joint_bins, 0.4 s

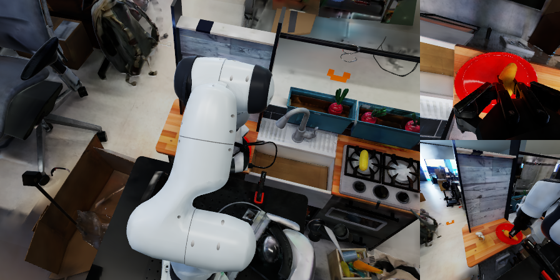R joints 6 57 -6 -129 -21 201 7, 484 48 33, 22 7 -97, -28 96 1, 21. Camera -185 -96 1265, 50 15 -85, 29 -96 0

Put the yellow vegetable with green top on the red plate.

128 128 128 128 128 128 128 0
